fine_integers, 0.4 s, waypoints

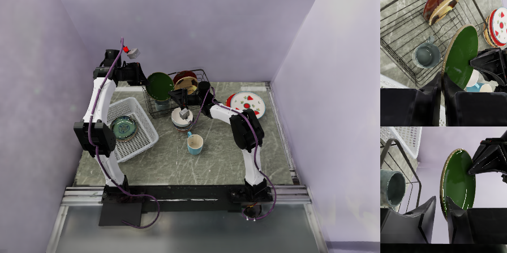R 447 87 224, 1 100 -9, -4 9 100, 19. L 477 198 289, 59 -57 -57, -37 -82 44, 5. Camera -178 3 969, 51 -2 -86, -1 -100 1
44706,8707,22437,-321,22878,20972,1905,47688,19794,28877,23510,-2439,9729,547

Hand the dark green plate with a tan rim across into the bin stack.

44408,9247,22504,-443,22896,21018,1501,47687,19794,28876,23510,-2439,9729,0
